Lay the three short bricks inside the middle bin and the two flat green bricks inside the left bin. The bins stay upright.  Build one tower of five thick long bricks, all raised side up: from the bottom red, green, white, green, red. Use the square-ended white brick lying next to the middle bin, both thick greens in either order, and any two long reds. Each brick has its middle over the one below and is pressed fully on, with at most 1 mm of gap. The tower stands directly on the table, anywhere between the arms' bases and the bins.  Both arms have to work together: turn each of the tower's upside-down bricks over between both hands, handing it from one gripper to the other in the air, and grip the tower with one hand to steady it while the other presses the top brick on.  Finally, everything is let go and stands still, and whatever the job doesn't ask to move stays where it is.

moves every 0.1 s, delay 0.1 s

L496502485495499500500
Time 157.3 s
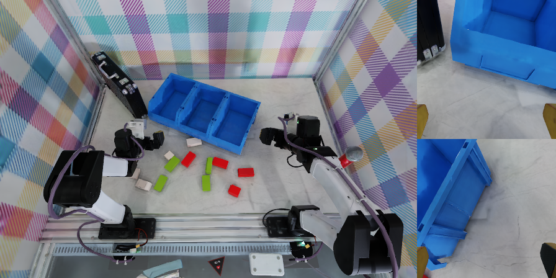C560 R558678359472567569594534505095 L433694377524545586597486481096

L491503471490497501500
L491502468489497501500
L498497469490494502500
L506500469489493503500
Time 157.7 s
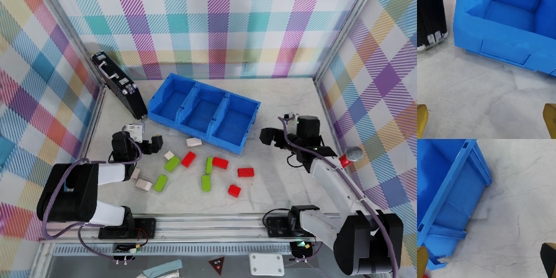C560 R558678359472567569594534505095 L431693370522551583597485484096

L514501468488492504494
L517498471489492504494
L516497474490490503494
L515494476491489503500
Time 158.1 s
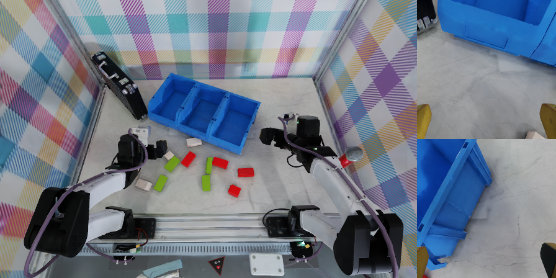C560 R558678359472567569594534505095 L440692360518559578598487486090

L516490478492489503500
L516487479493489502500
L515488478493490502494
L515491476493490502494
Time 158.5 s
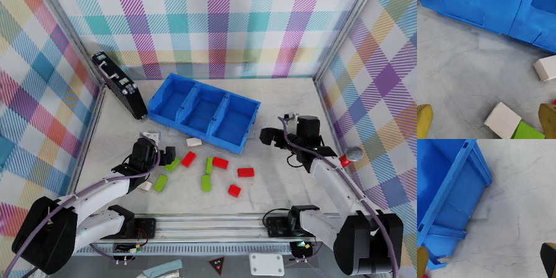C560 R558678359472567569594534505095 L449692352515567573599489490086

L515495475491490503495
L516498475490490504500
L516497476490490504495
L516499475490490505500
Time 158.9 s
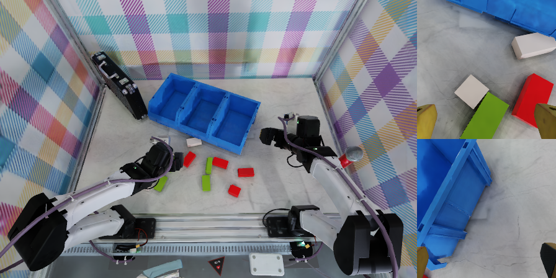C560 R558678359472567569594534505095 L459691344512574566599491493080

L516497474491490505495
L517495474491490504500
L516495474491491504500
L515496474491491505500
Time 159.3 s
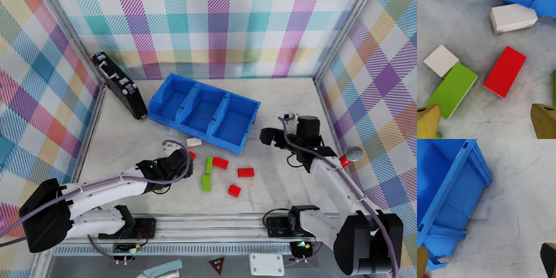C560 R558678359472567569594534505095 L469691335508581558600492496076

L516497473491492505495
L517498471490492506495
L518496472490493505494
L520495473491495505500
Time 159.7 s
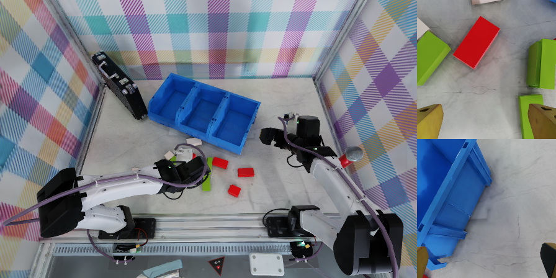C560 R558678359472567569594534505095 L479691327505586550600494500070

L521496474491496505495
L520497474491497505500
L511498481493497505500
L507499482493497505500
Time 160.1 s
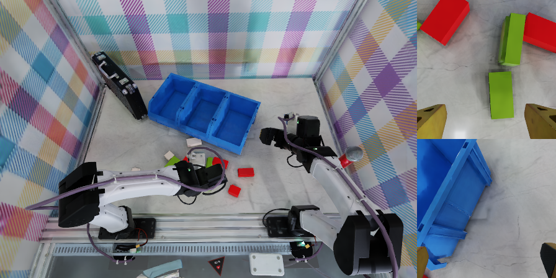C560 R558678359472567569594534505095 L489690320504590544600495501066

L505500483493497506500
L508501483493497506500
L504501486494498505500
L497504492496498505500
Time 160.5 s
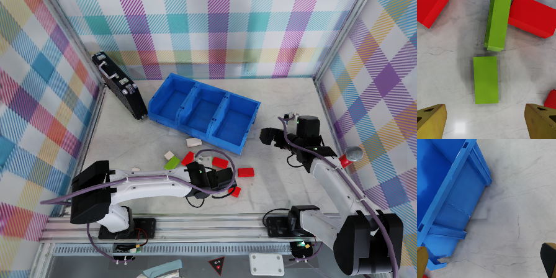C560 R558678359472567569594534505095 L493691317502592539600496502066

L492505497498498505500
L491507500498498505500
L491508501499498504500
L491509502499499504500
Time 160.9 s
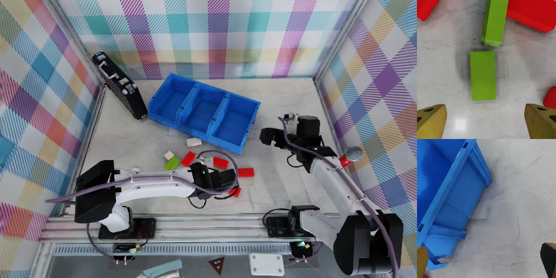C560 R558678359472567569594534505095 L493692316502592538600497503066

L491511503499499504500
L490511503499499504500
L490509503499499504500
L491507501499499504500
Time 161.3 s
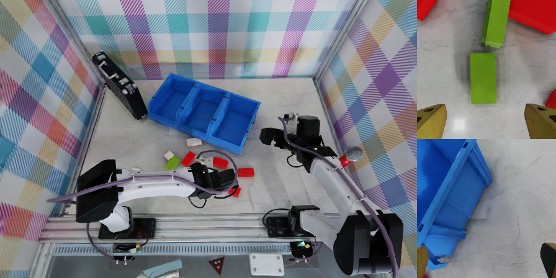C560 R558678359472567569594534505095 L493694317502592539600497504066

L492505500499500504500
L491505500499500504500
L491505500499500505500
L492505499499500505500
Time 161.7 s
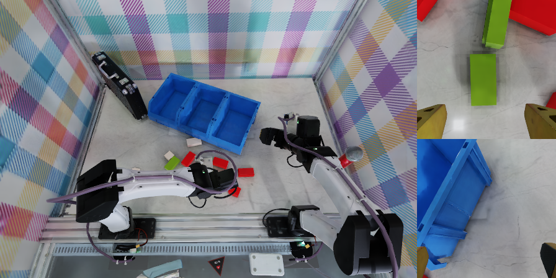C560 R558678359472567569594534505095 L493694317501592539600497504066

L493503499499500504500
L494501499499500503500
L495500499
L496500499
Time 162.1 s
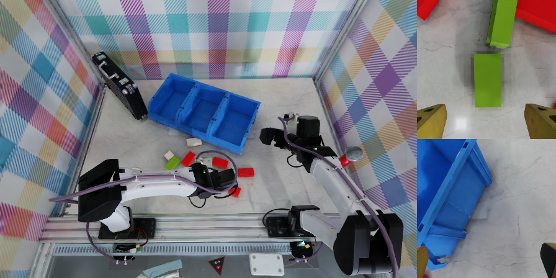C560 R558678359472567569594534505095 L492695317499593538600499505066

L497500499
hold
hold
hold
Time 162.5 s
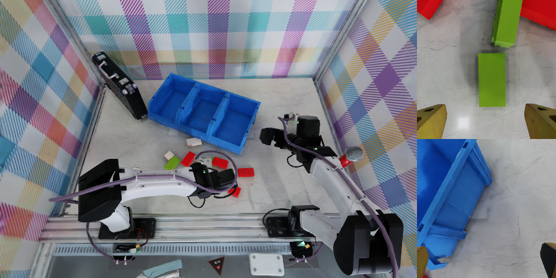C560 R558678359472567569594534505095 L491696317498593538600500504066

hold
L505509506501500498500
L509520512501500497500
L511528515501500497500
L513530515501501496500
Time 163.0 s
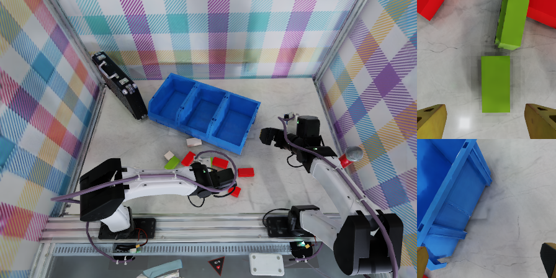C560 R558678359472567569594534505095 L490699319496593537600502505066

L515525513502501495500
L516520511502501494500
L513512508502501495495
L508507504501500497495
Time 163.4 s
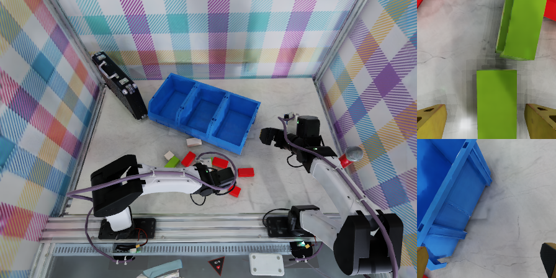C560 R558678359472567569594534505095 L491708322496593537600502505063

L507503503501500497494
L507502502
L507502502
L507502502
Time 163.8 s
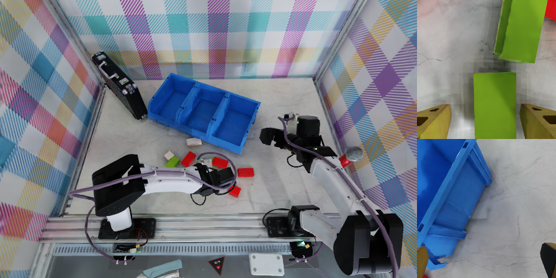C560 R558678359472567569594534505095 L491708322496593537600502505058

L507502502
L507502502
L505502502501500498493
L504501501500500498493
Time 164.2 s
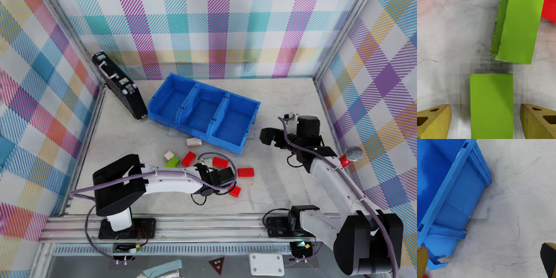C560 R558678359472567569594534505095 L492708322497593538600501505055

L502500501
hold
hold
hold
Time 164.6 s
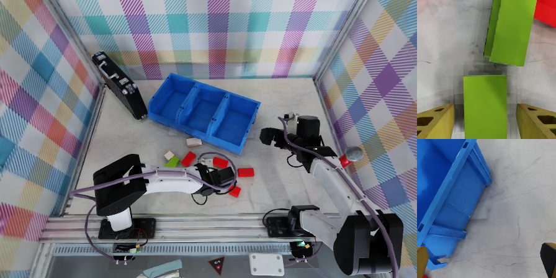C560 R558678359472567569594534505095 L493708322499593538600499505052

L499500500500500501493
L500500500500500501493
L500500500500500500475
L501500500500500500478
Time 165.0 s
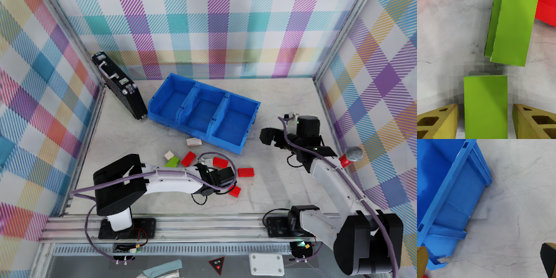C560 R558678359472567569594534505095 L493709322498593537600500505035

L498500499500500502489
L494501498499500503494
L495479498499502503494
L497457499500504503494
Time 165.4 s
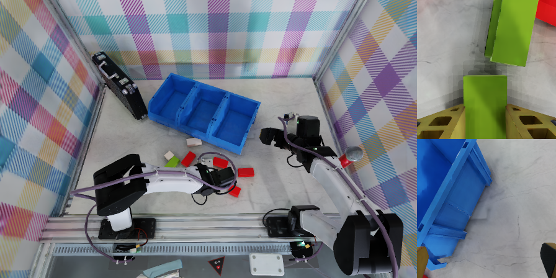C560 R558678359472567569594534505095 L492709322498593537600501504031

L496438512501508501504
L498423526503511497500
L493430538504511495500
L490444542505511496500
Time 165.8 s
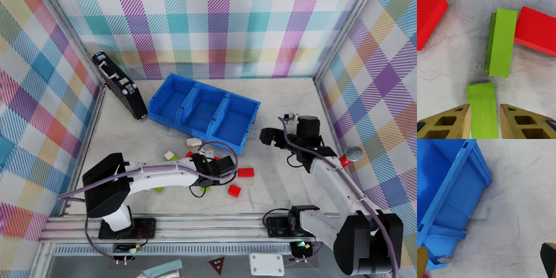C560 R558678359472567569594534505095 L492692330502592539600499499025

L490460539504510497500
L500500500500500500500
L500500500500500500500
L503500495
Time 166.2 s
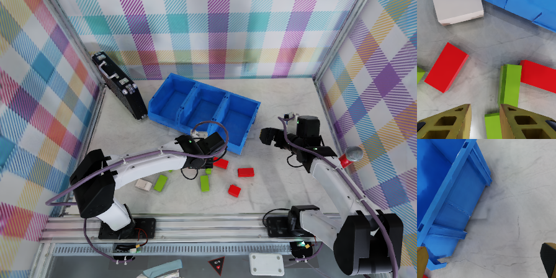C560 R558678359472567569594534505095 L489688336503592540600499495025

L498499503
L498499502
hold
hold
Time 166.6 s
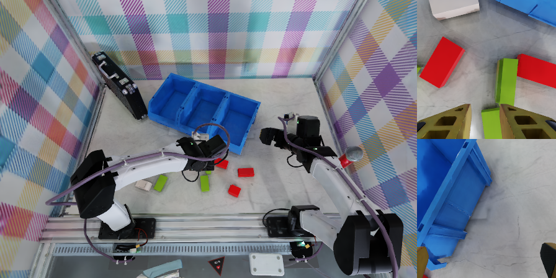C560 R558678359472567569594534505095 L489688337502592540600499496025

hold
R502490489498498499500
R504481477496496499500
R504480477497496499500
R493482473500488497500
R482493467500481494500
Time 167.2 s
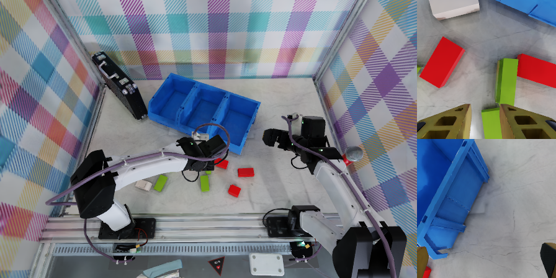C560 R560674355473568568595532506095 L489688337502592540600499496025

R477505462499477492494 L501499500500501500500
R475512461498475491494 L502499499500502500500
R476520460497475491493 L491500496498506500514
R478523459496476491500 L479502492496510500500
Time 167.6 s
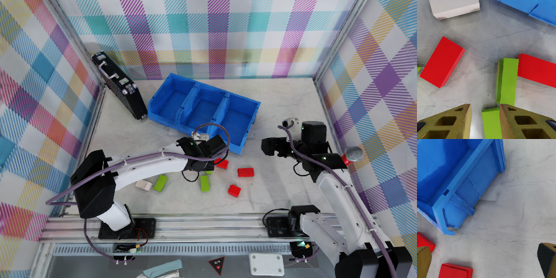C560 R555674347467569564594524523089 L488688337502592540600500495028

R480521460496477491494 L469501489494512500500
R481518461497477491500 L470495489494513497500
R482518462497478490494 L473493487494514496500
R483520462497479490500 L471497484493515498500
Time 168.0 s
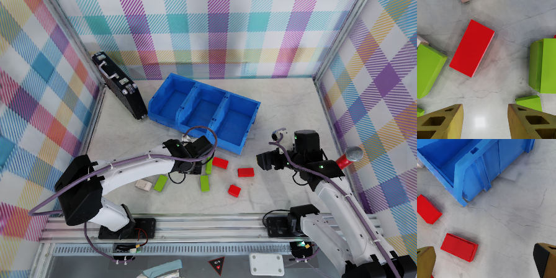C560 R549679337460574554588516545081 L475691333501595533599504486038

R484520462497479489494 L470499483492515499509
R487520464497481489500 L470499483492515499509
R488520465498481488494 L469499484493514499511
R489520466498482488500 L469500483493513499506
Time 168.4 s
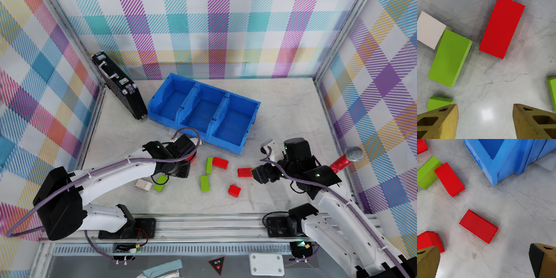C560 R541683327454577544577509563074 L463692330504596527597503477049

R489519466498482488495 L469500484493511498509
R489518467498482489500 L469500485494510498507
R489520467497482489494 L470502486494510498510
R491521469496484489500 L474503486494510498506
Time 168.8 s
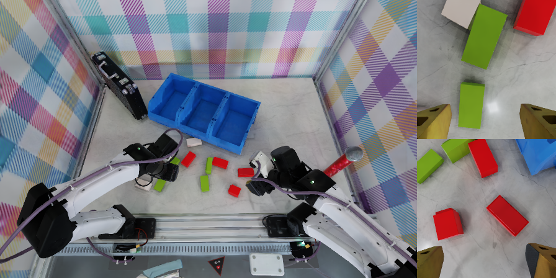C560 R535686317452581533561504579068 L451693327504597522596503472061

R496519476496488490500 L483503488495510498500
R497517481498491491500 L496506493496509498500
R497518484498493491500 L505509498498508497500
R496518485498493492500 L508511501499506496500
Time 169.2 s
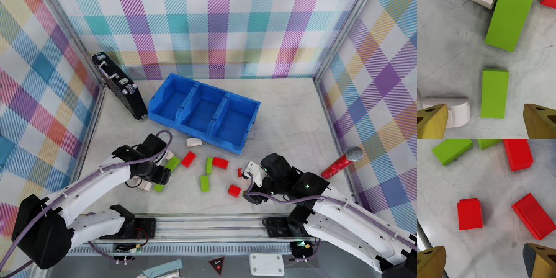C560 R531689311452584526550502586066 L446695325503598518595503468064

R497514490499495494500 L508511503499504496500
R499509496500498497500 L509506505500503496500
R497507501 L509502505501502495500
R495506504 L509500504501502495500
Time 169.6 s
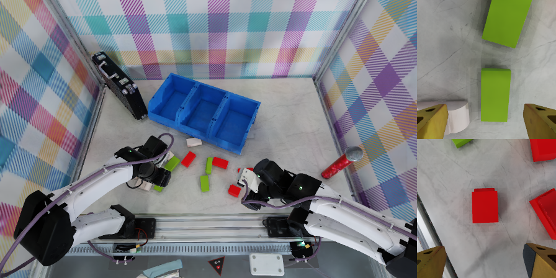C560 R530692308455587521544501590066 L446698325503599517594503465064

R494508504501501501500 L508500503501502496500
R493508504 L507499502500502496500
R493507505502501502500 L507499502500502496500
R493504504 L506499501500501497500
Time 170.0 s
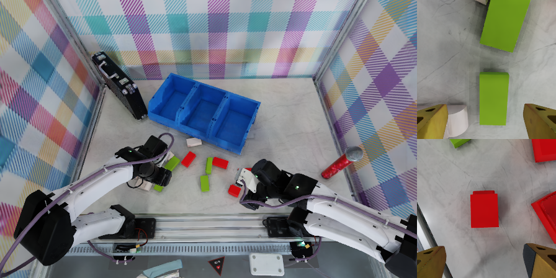C560 R528695309455587521544501590066 L446698325505598517593502464064

R495503503 L505499501
R497502502 L503500501
R499502502
R500502501
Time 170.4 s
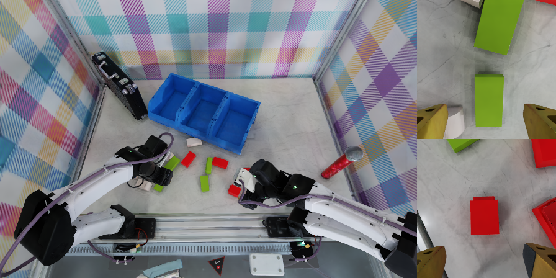C560 R527695309454586522544500590066 L447698326507598517593500464064

R500503501
R500502500
hold
hold
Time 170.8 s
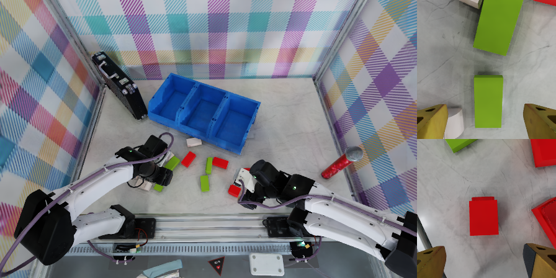C560 R527695309454586523545500590066 L448698326507598517593500464064

hold
hold
R494509503 L500508501
R489517506501499501500 L501517501499501501500
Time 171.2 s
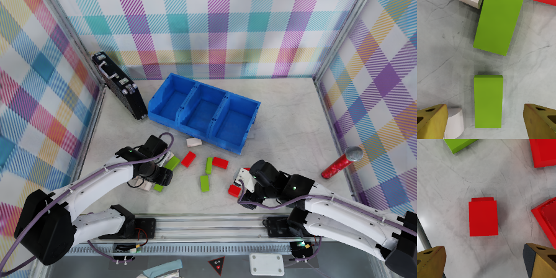C560 R527696310454586523545500589066 L448698326507598517593500464064

R489515506 L501517500
R489513506501499501500 L501517501
R487509507502499503500 L502513503
R487510507502499502500 L502514503
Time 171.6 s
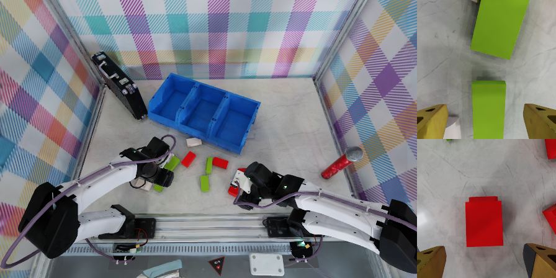C560 R525703310456587521544500590066 L448703326506599516593500464064

R491509504 L501511502
R491505505 L501509503
R491503506502500503500 L502507503
R492505505 L501507502
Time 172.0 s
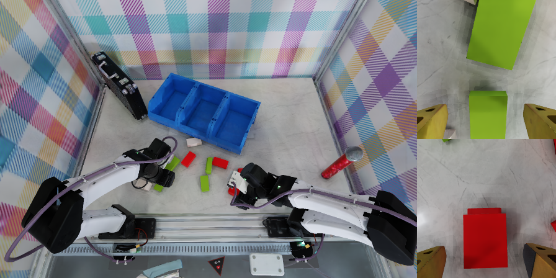C560 R523706311456587521543500590066 L448706327506598516593500464064

R493506504 L501507501501500499500
R493505504 L500507501
R493504504 L500507500
R494502503501499501495 L500505500
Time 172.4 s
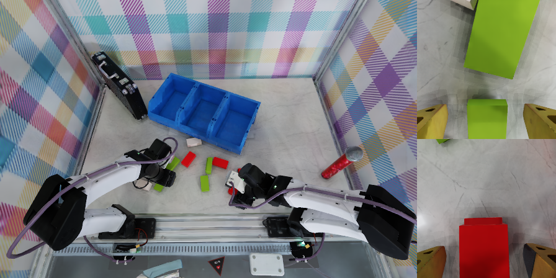C560 R521709312456587521544500590066 L449708328507598517593500464064

R496500502501499501495 L500504499
R498499501500499501493 L500503498500501500493
L500503497499501500493
L499503497
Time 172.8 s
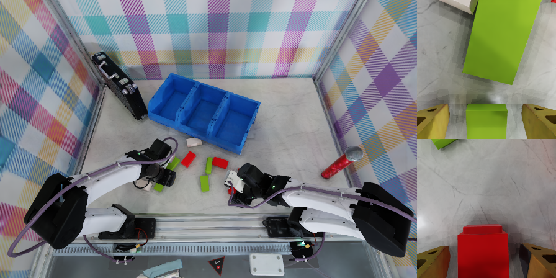C560 R520709313455587522543500590058 L449708328507598518593500464057

L499502497
L499502497
L499501498
R499500500500499500494 L499501499500501500494
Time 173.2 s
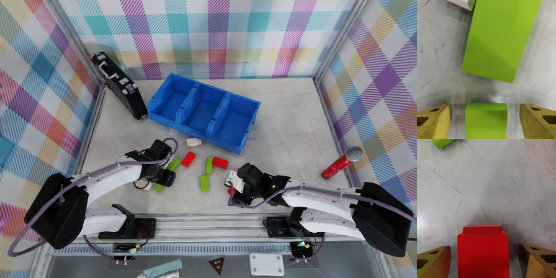C560 R520709313455587522543500590058 L449708328507598517593499464057

R499500500500499500494 L500500500500500500494
R499500500500499500490 L500500500500500500490
R499499500501499500493 L500500500500500500492
R499499501501500500460 L500500501500500500475
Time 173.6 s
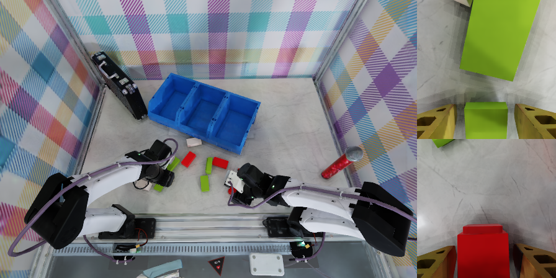C560 R521709313455587522543500590046 L449709327507598517593499463045

R499500501500500500460 L500500501500500500479
R499500501500500500470 L500500501500500500489
R499500501500500500470 L500500501500500500494
R499500500500500500470 L500500501501500500494
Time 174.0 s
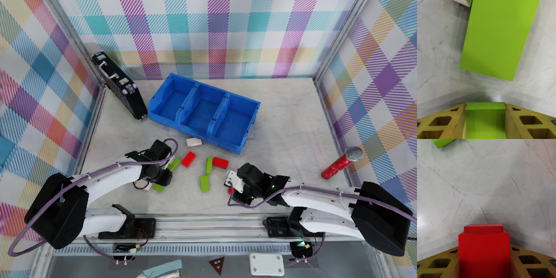C560 R520709313455587522543499590031 L449709327507598517593499463031

L500500501501500500494
L500500501501500500504
hold
R504503497498500498490 L499485499500500501500
R509506494497500496490 L499471497499501501500
R510507493496500495490 L499463497
R514487494497502496490 L505456518502500498500
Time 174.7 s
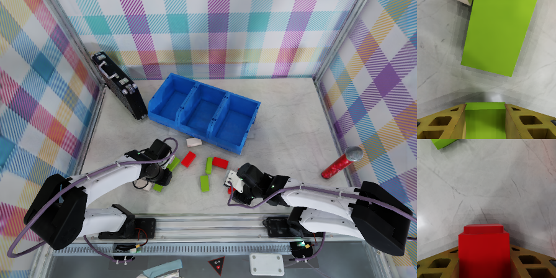C560 R520709313455587522543499590031 L449704328507598517593499463031

R518467496498504496490 L509457534503500498500
R512458508499509497490 L510463539502500497500
R504460520501513497490 L511471535502501498500
R502473525499516494490 L510476528501501498500
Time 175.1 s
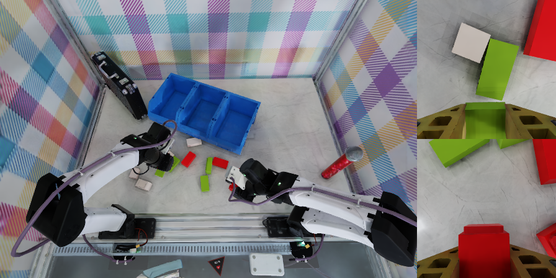C560 R519697316454585526546499589031 L453693341511597523593498463031

R507487518498515492490 L507482518
R504486522499516493490 L506482519501501498500
R501482526500517494490 L506482520
R497476532501519495490 L507480524502501498500
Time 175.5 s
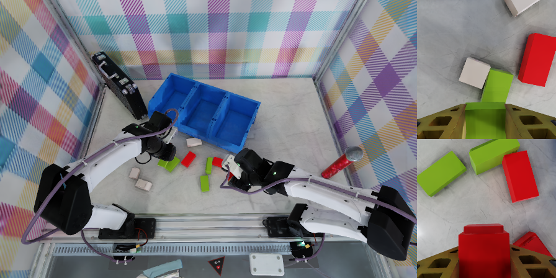C560 R518692322460587530555497583031 L455689347512596524593498463031

R500480526501516496490 L506483520
R500482527502517497490 L505483518502500498500
R500485529502519497490 L505484519
R497482535503521497490 L506482524502500498500
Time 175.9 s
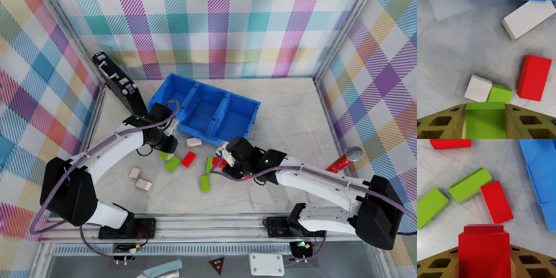C560 R513685331465586537565494576031 L457686353513596526593497462031

R500485527503517498490 L504485518
R500484528503517498490 L504485518
R499484530503518498490 L505484521501501498500
R497484530503517498490 L505484522
